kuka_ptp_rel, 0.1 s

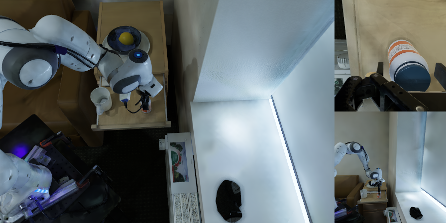R joints 5 36 -10 -120 13 157 29, 569 -62 26, 1 0 -100, 72 69 1, 75. Camera 193 -508 1052, 35 29 -89, 65 -76 1

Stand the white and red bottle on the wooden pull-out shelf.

PTP_REL {A1 0.67, A2 -2.25, A3 -0.82, A4 -0.47, A5 -0.65, A6 -1.81, A7 0.48}
GRIP(74.7)
